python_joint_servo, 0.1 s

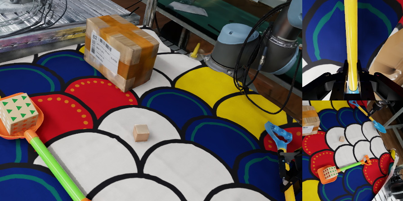R joints 35 -85 111 -115 -91 -168, 330 369 33, 0 0 -100, -43 90 0, 19. Camera 831 293 455, -65 -44 -61, -68 71 21
arm.servo_j([0.617, -1.475, 1.946, -2.013, -1.584, -2.937])
arm.gripper.move(0.019)

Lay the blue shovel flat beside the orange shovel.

arm.servo_j([0.617, -1.493, 1.922, -1.977, -1.584, -2.938])
arm.gripper.move(0.000)
